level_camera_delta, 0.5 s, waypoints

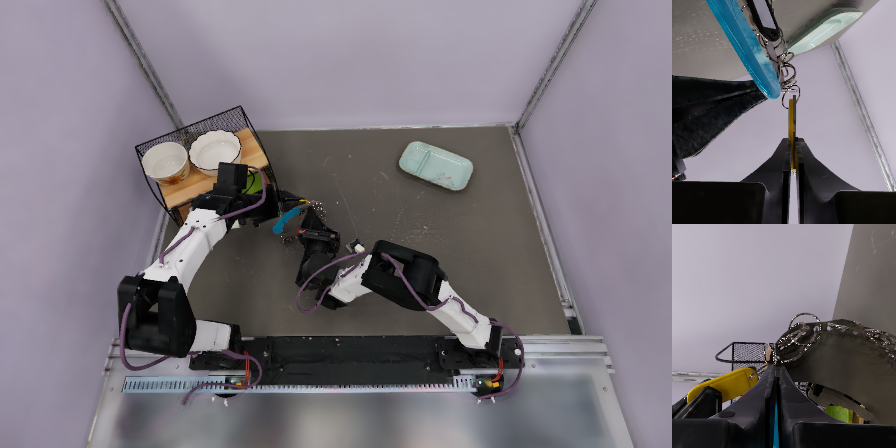R -84 811 491, 22 -3 97, 6 100 2, 2. L -117 765 493, 61 68 42, -20 -38 90, 4. Camera 960, -3 87 49, 100 3 0

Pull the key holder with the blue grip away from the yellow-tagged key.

R532518471499497504498 L533520479518508506496
